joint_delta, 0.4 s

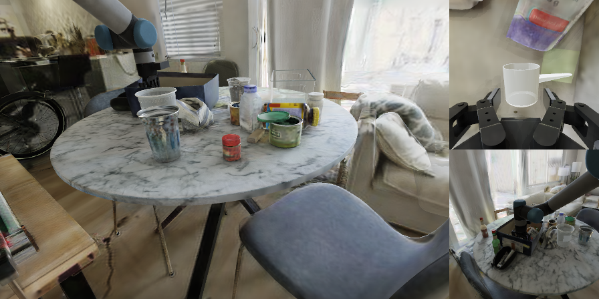R joints -177 -57 96 -129 -90 63, 625 172 42, 0 0 -100, -86 -51 0, 58. Camera 100 -651 264, 68 58 -45, 62 -78 -6

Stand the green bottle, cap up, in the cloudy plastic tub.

R502500487512500502501
